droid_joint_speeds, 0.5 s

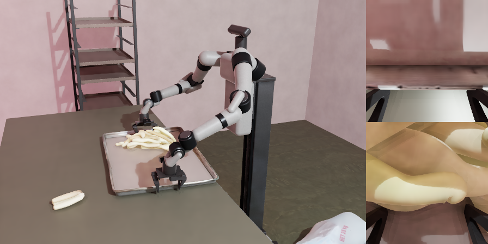R joints -3 52 -14 -113 -27 23 -78, 426 -255 17, 1 24 -97, 100 -9 -1, 89. L joints -36 45 -36 -62 -21 -10 -69, 493 350 23, -2 -17 -99, -100 8 0, 90. Camera 931 1690 836, -33 -88 -34, -94 35 0

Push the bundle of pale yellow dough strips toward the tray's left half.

[-0.06, -0.09, -0.12, -0.07, -0.10, 0.17, -0.03, 0.01, 0.00, 0.00, 0.00, 0.00, 0.00, 0.00, 0.00, 0.01]
